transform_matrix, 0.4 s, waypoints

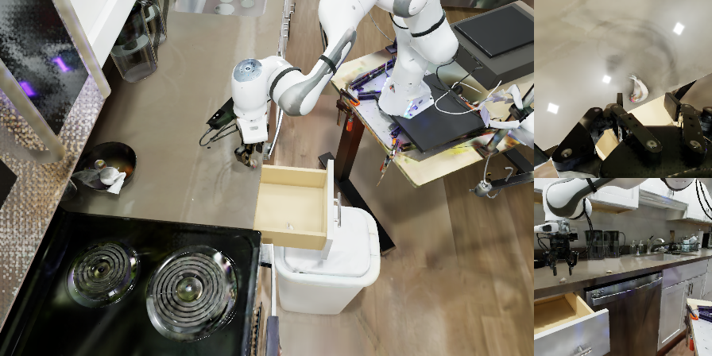R 682 119 39, 0 0 -100, -86 -51 0, 60. Camera 946 778 1001, -23 -50 -84, -90 43 0
matrix: 0.508 -0.861 0.001 0.682 -0.861 -0.508 0.005 0.119 -0.004 -0.003 -1.000 0.039; gripper: 0.060

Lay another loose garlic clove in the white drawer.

matrix: 0.477 -0.879 -0.001 0.684 -0.879 -0.477 -0.003 0.117 0.002 0.002 -1.000 0.010
